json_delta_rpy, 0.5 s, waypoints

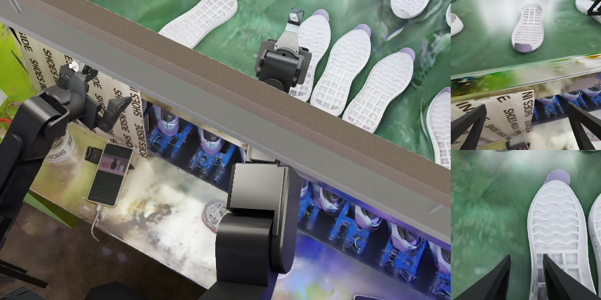R 743 -26 357, 69 15 -71, 19 -98 -2, 38. L 491 249 376, 84 -18 -51, -21 -98 0, 94. Camera 167 -190 1264, 33 18 -93, 47 -88 0

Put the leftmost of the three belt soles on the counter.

{"right": {"position": {"x": 0.4, "y": -0.6, "z": 2.2}, "rotation": {"roll": -1.3, "pitch": -0.3, "yaw": 0.0}, "grip": 0.39}, "left": {"position": {"x": -0.3, "y": 3.6, "z": 4.6}, "rotation": {"roll": 0.2, "pitch": -0.4, "yaw": 0.2}, "grip": 0.95}}
